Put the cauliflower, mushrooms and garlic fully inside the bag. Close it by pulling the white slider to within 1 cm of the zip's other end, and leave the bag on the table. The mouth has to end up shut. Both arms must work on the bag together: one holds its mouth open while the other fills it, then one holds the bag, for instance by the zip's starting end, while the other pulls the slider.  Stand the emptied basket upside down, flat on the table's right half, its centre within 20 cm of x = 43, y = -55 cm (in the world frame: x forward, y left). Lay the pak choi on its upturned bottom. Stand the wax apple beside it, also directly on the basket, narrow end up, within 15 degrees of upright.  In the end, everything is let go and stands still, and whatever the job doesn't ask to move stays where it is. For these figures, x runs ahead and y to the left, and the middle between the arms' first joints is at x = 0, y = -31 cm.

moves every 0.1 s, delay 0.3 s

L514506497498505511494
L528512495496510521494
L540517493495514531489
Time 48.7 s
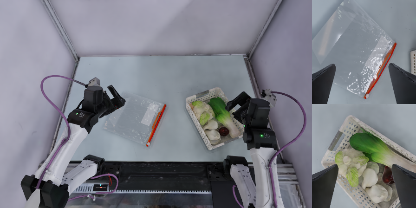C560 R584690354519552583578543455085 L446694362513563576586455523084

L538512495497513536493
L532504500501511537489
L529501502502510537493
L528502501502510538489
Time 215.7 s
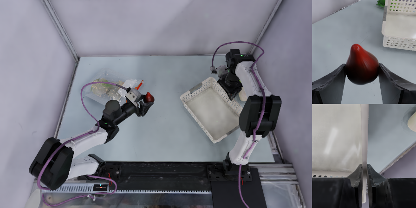C560 R585706379511599511581485556006 L485693369573504568568500427049

R490438532526470481495
R488436538531469483495 L500501500499500500504
R487438540533469484495
R486445540533469485495
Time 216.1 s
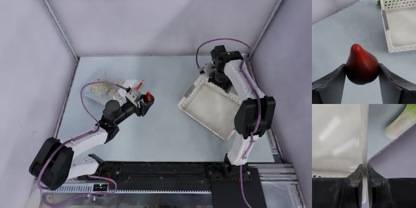C560 R579698385523594524558467574006 L485693369573504568568500427049

R484447544534470487495 L500501499499500500490
R481448547537471489495
R478444551540472491495 L500501500499500500504
R473443555545476492495
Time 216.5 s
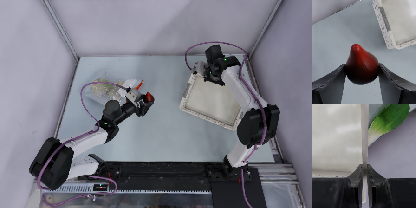C560 R573691395520583553528444578006 L485693369573504568568500427049

R468440560548480493495
R462440564553486495495 L500501499500500501490
R460440566555491496495
R462446567556496496495 L500500500500500501504
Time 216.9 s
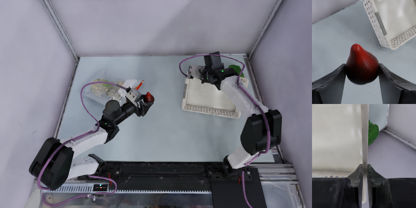C560 R568691405513568572509427567006 L485693369573504568568500427049

R465451566556499496495
R470458558555501497495
R473463550553502497495 L500497500501500500490
R479470535545502497495 L500497501
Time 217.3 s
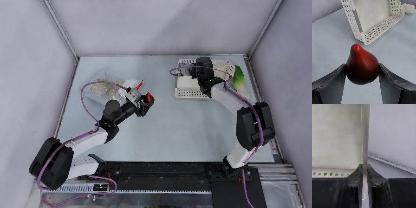C560 R555689423505535593502406535006 L485694369573505568568499427049

R484476523537502497495 L500496501501500499504
R490487508524502498493 L500496500
R494498501515501498493 L500496500
R497499499508501497493 L500497500501500499490
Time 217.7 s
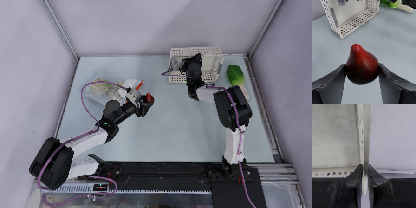C560 R548689437506497600500400497008 L485694369573506568568499427049

R498500499504501497493 L500498501
R498499500501501497493 L500499501501500500504
R498500500500501497493
R498500500500501497493
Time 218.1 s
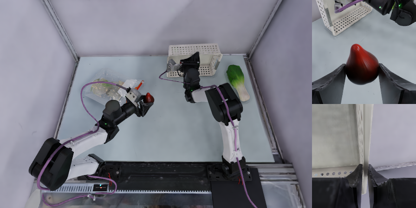C560 R547689438507483598501401483008 L485694369573505568568499427049

R498500500 L501499500501500500490
R498500500 L500499500
R498500501 L500499501501500500504
R498500501
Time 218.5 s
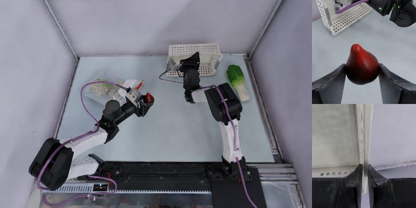C560 R547689437507483598501402483008 L485694369573505568568499427049

R498499501
R498499501 L501500500500500500490
R499499502
R499499502 L500501500500500500504
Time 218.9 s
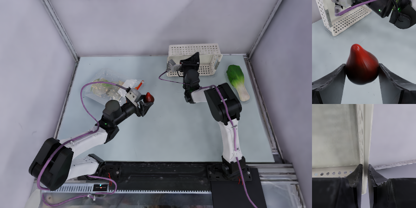C560 R547689437508482598500402482008 L485693369573504568568500427049

R499500502
hold
L500502500499500501490
L500503500
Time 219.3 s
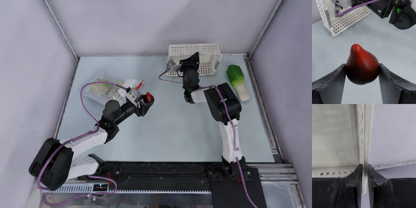C560 R546689437508482598500402482008 L485693369573504568568500427049

L500502500499500501504
R500504490499500499508 L500502500
R499508480 L500502500
R498512470 L500502500499500500490
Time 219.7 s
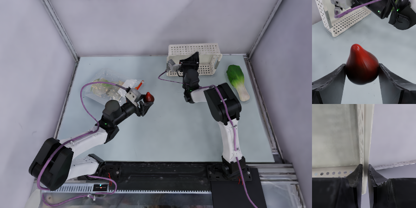C560 R546689438508482598499402482008 L485693369573503568568500427049

R497515464 L500502500
R496518463497499503500 L500502500499500500504
R496521463495499504500
R496524464494499505500
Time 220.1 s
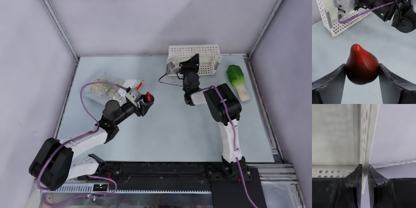C560 R546690432508481598495402481008 L485693369573504568568500427049

R497525465493499505500 L500501500499500500490
R499525468494499506500
R502520471495500507500 L500501500500500500504
R506511475498501508508
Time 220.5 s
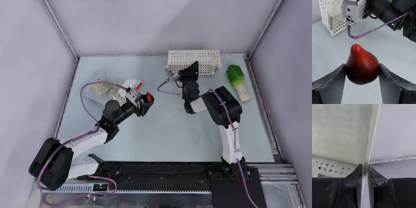C560 R543696421506485599492401485009 L485693369573504568568500427049

R506507481498501508500
R507506483499502509500 L500499500500500500490
R507503485500502509508
R507504485500502509500 L500499500500500500504
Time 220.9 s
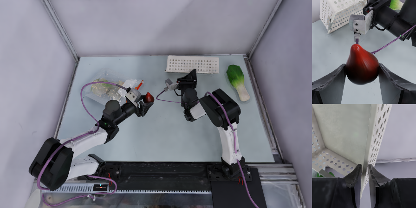C560 R542701416505488599491401489012 L485694369573505568568500427049

R507503484500502509500
R507501485501502510500
R507501485501501510500 L500499500500500500490
R507499486502501510508
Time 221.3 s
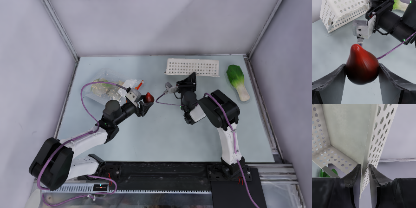C560 R542703413505490599490401491013 L485694369573505568568500427049

R508497488502502510500 L500499500500500500504
R508494491503502511500
R508492493503502511500
R508492493504502511500 L500498500501500499490
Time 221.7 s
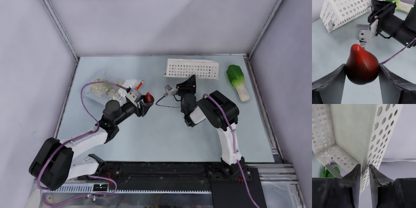C560 R542706411505492600489401493014 L485694369573505568568500427049

R508492493504502511500 L500497500
R508491494504502511500 L500497500501500499504
R507489496504502510500 L500498500
R506488498504502508500 L500497500
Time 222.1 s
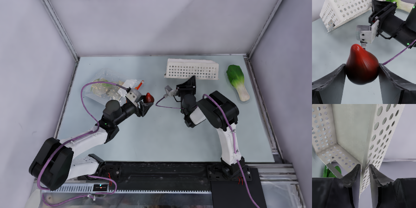C560 R542707410505493600491401494014 L485694369573505568568499427049

R503488500504501506500 L500497500501500499490
R501489501504500504500 L501498500
R499491501503499502500 L500498500501500500504
R497492501503498501500
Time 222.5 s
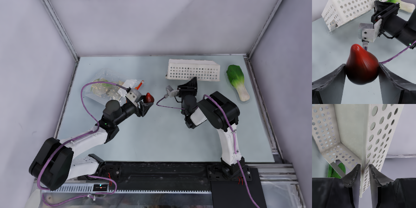C560 R544706409508493599497400493013 L485694369573505568568499427049

R497493501503498500500
R497494501503498500500 L500499500500500500490
R497494501
R497495501 L500499500500500500504
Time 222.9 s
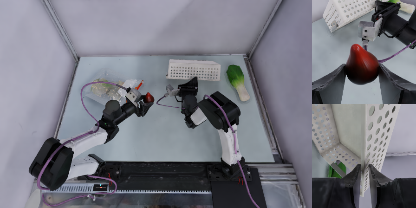C560 R544705409508492599498400492013 L485694369573505568568500427049

R497496501
R497498501
R497498501 L500499500500500500490
R498499501
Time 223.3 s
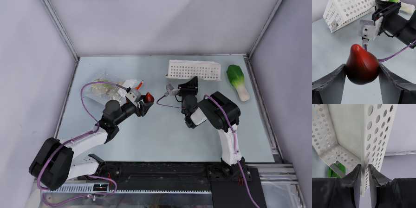C560 R544704408508491599499400491012 L485694369573505568568500427049

L500499500500500500504
hold
R498502493497500500521
R498505486494500501521 L500500500500500500490
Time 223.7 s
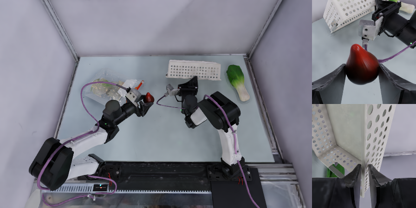C560 R544704409507490599498400490012 L485694369573505568568500427049

R498512478491500501526
R499522473489501501512
R500534472488501501515 L500500500500500500504
R502544473487503500508
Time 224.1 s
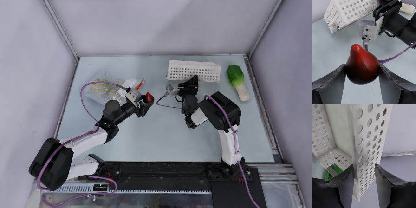C560 R543702405505491599499400491039 L485693369573504568568500427049

R505549474487504500513 L500500500500500500490
R506550475488504500509
R507552477488504500511
R508551479488505500506 L500500500500500500504
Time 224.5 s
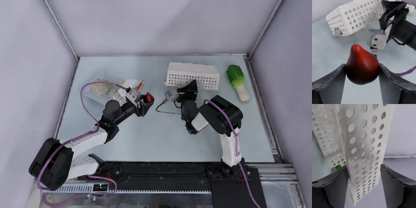C560 R541709398503498600500400498055 L485693369573504568568500427049

R508542482488505501508
R509535484487505501505 L500500500500500500490
R509531485483505500506
R509529485479505499500
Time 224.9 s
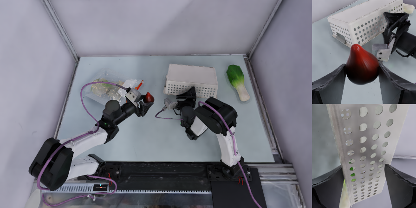C560 R540718394503505600500400505064 L485693369573504568568500427049

R509523483477504499505 L500500500500500500504
R509520480477504499500
R508522475477503498500 L500501500500500500490
R507525471478503496500
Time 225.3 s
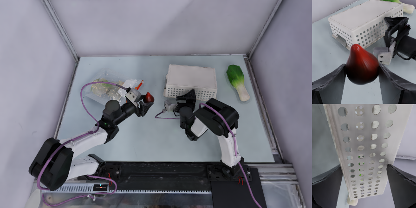C560 R540720392504518598504402518071 L485693369573504568568500427049

R506526472480502496500
R508524474483503495500 L500500500500500500504
R510522477486503495500
R510519478488503496500 L500500500500500500490
